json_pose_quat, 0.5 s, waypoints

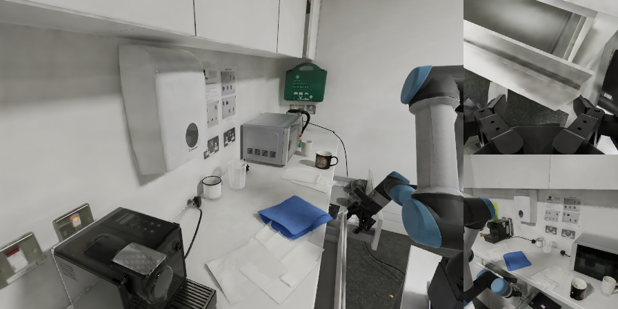R 306 -290 -98, 52 23 -82, 42 -91 1, 85. Camera 412 699 576, 41 -84 -35, -90 -44 -2
{"arm": {"position": [0.306, -0.290, -0.098], "rotation": [0.058, -0.933, -0.207, -0.290], "gripper": 0.085}}

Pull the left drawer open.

{"arm": {"position": [0.263, -0.285, -0.097], "rotation": [0.048, -0.950, -0.209, -0.226]}}
